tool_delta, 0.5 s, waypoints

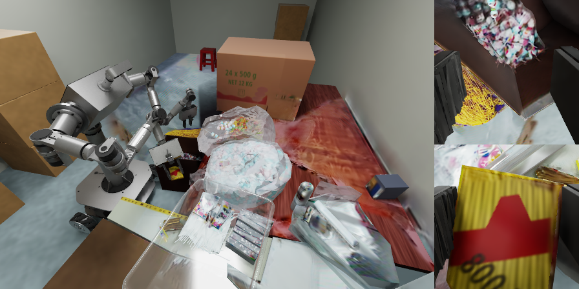R -201 727 632, 34 83 -44, -85 8 -52, 57. L -234 877 1283, -15 99 5, -70 -7 -71, 50. Camera 968, 1 65 76, 100 -1 0

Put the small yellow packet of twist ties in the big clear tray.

R573488480511495480487 L500500500500500500499
